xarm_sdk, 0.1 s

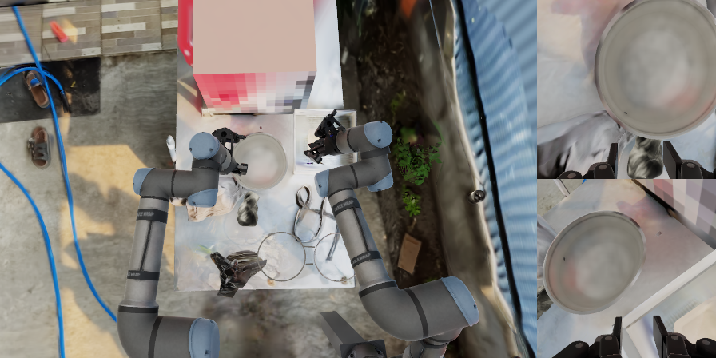R 767 -234 180, 12 54 -84, 74 -61 -28, 32. L 718 34 186, -7 -17 -98, -26 -95 18, 45. Camera 465 -54 1468, 16 -2 -99, -11 -99 0
right.set_servo_cartesian([766.7, -234.4, 180.4, -161.4, -28.3, 41.7])
right.set_gripper_position(315)
left.set_servo_cartesian([717.6, 33.6, 185.6, 169.6, 1.0, -15.7])
left.set_gripper_position(435)

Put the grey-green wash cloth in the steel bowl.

right.set_servo_cartesian([688.4, -287.5, 206.9, -161.3, -28.4, 41.6])
left.set_servo_cartesian([614.6, 20.4, 189.2, 180.9, -3.6, -16.0])
left.set_gripper_position(726)
